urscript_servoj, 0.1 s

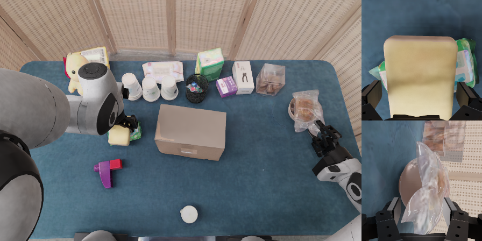R joints -20 34 -30 -142 117 97 59, 444 -500 59, 92 25 -30, 28 9 95, 50. L joints -7 12 4 -147 0 151 -47, 414 230 51, -13 2 -99, -3 -100 -2, 85. Camera 150 0 848, 36 0 -93, 4 -100 1
servoj([-0.3419, 0.5928, -0.5224, -2.4772, 2.0495, 1.6897, 1.0277]) # right
rq_move(106) # right
servoj([-0.1221, 0.2032, 0.0643, -2.5685, -0.0019, 2.6418, -0.8162]) # left
rq_move(0) # left

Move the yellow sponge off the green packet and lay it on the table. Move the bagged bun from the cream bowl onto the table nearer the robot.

servoj([-0.3493, 0.5988, -0.5132, -2.4660, 2.0529, 1.6705, 1.0436]) # right
rq_move(148) # right
servoj([-0.1151, 0.2304, 0.0547, -2.5472, -0.0360, 2.6414, -0.7962]) # left
rq_move(120) # left
